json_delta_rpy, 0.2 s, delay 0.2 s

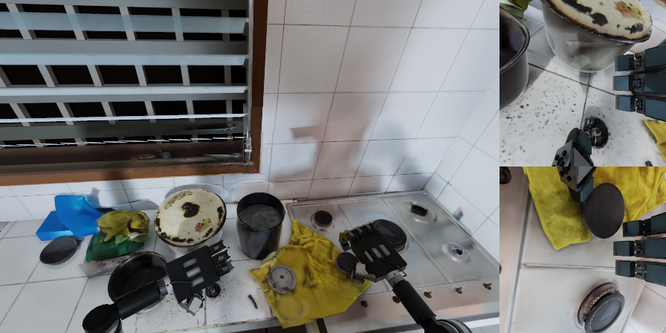R 494 -365 50, 10 -15 -98, -92 35 -15, 64, tips -111 -54 138, -131 -139 134, -97 -147 138, -73 -166 130. L 418 138 68, 34 30 -89, 91 -37 22, 67, tips -110 58 136, -127 135 137, -100 152 137, -75 171 129. Base. Camera 39 2 823, 79 0 -61, 1 -100 1

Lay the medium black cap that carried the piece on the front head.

{"right": {"position": {"x": -0.1, "y": 0.0, "z": -1.7}, "grip": 0.55}, "left": {"grip": 0.58}}
